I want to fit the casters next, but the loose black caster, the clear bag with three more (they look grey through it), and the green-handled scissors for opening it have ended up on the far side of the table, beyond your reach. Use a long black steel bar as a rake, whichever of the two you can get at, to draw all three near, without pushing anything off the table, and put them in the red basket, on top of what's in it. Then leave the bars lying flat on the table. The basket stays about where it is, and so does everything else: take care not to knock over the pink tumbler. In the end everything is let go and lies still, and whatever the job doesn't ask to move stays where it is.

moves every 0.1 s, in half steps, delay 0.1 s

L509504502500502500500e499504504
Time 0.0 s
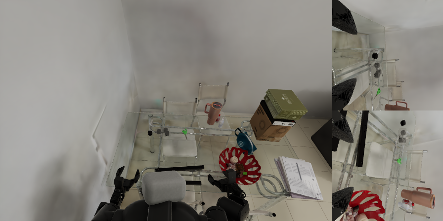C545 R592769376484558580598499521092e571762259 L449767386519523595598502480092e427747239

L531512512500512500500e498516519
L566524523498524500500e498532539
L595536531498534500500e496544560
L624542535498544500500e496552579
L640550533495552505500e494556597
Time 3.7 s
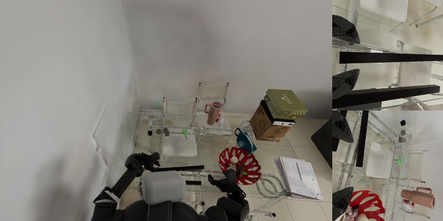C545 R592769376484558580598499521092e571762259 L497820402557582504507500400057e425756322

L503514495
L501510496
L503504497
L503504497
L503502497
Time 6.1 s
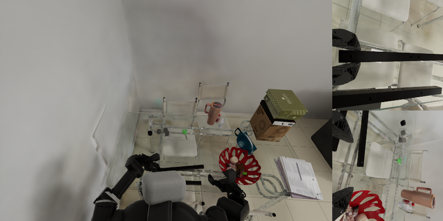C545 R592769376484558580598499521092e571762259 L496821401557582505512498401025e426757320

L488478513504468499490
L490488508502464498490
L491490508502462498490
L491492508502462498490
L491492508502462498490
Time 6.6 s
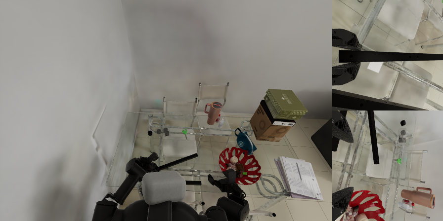C545 R592769376484558580598499521092e571762259 L493819403552582523540500408025e429761313

L494492509502462498490e526512476
L494492511502462498490e531510481
L497492515502462498490
L501492516502462498490
L507492525502462498490
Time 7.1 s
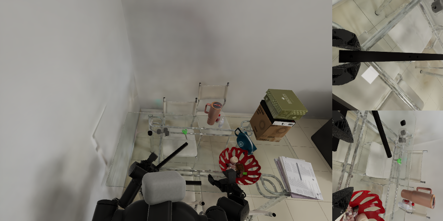C545 R592769376484558580598499521092e571762259 L490819405540582541571500430025e439764308

L511492532502460498490
L522494546500466498490e546490533
L531494559500472498490e515482560
L526488572502480502490
L524490573502486502490
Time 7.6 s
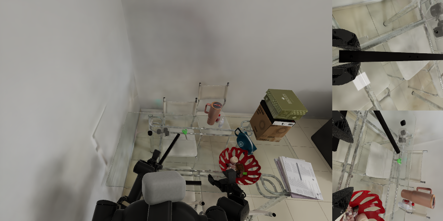C545 R592769376484558580598499521092e571762259 L496820416528582550588500452025e450761314

L528490574502492500490
L530490573
L530492573502496500490
L532492571
L528494572
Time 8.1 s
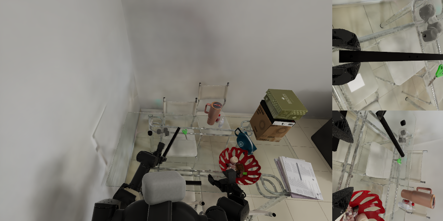C545 R592769376484558580598499521092e571762259 L504820432526582551590498457025e452752332

L528496572
L524500573503504503490
L521500571503508503490
L507498552501518504490
L488496537504526507490
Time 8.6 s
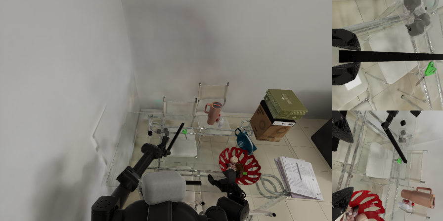C545 R592769376484558580598499521092e571762259 L512821445530581550588497452025e455737347

L487498515503528505490
L486496501503528503490
L489496494500532502490
L492494490502536500490e470490511
L495494487502534502490
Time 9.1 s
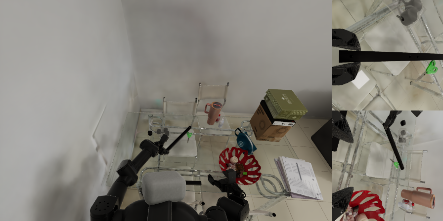C545 R592769376484558580598499521092e571762259 L511821446541581541572498431025e454730352

L491496486503536503490
L502494479502534502490
L501496477502532502490
L502496473502532500490
L506494470500530500490
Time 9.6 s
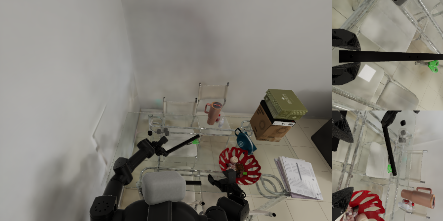C545 R592769376484558580598499521092e571762259 L511821440551581527548499412025e447730353

L505494466500528502490
L505494464502528502490
L505496458502526500490
L503498454500524500490
L500498451500522500490
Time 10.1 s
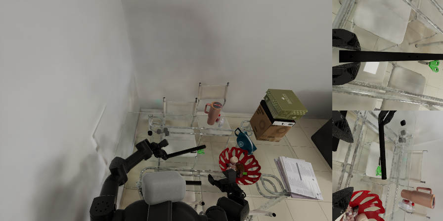C545 R592769376484558580598499521092e571762259 L512820429556582513524500403025e439731352

L499496455502518498490
L496498462500514498490
L497498478500508500490
L499496484
L499496484500504500490
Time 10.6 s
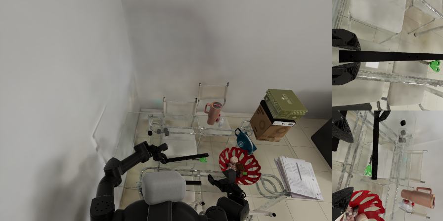C545 R592769376484558580598499521092e571762259 L512820422557582508514500401025e432732351

L498498482
L499498484500504500490
L499498484500504500490
L499498484500504498490
L497498486502504498490
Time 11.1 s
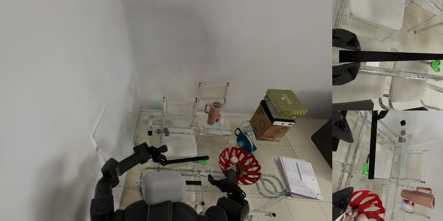C545 R592769376484558580598499521092e571762259 L511820417557582506511500401025e429732350

L498498490
L501496496
L502496500
L502496502
L502496502
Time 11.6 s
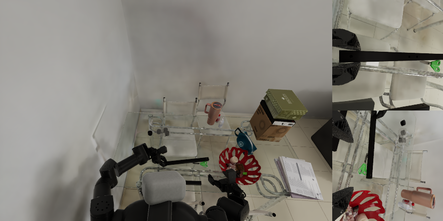C545 R592769376484558580598499521092e571762259 L511820416558581506510500401025e427734348

L502496502
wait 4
Le507522486
Le516546470
L505502495e526558460
L503500497e534558458
L501502494e541558454
L499506486493498497490e537548461
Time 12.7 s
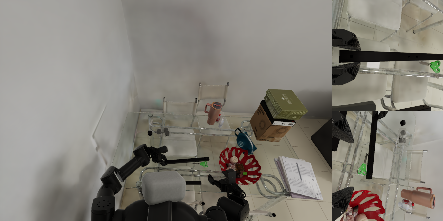C545 R592769376484558580598499521092e571762259 L511819418557582508508504400025e431741343

L496510482491496498490
L488510490494496501490
L487508495
L491506496
L492504500
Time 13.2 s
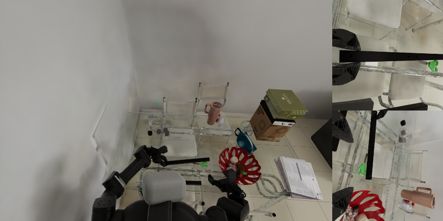C545 R592769376484558580598499521092e571762259 L512820416559581506510500400025e434746340

L493502504
L495502503
L496502501
L496502501
hold
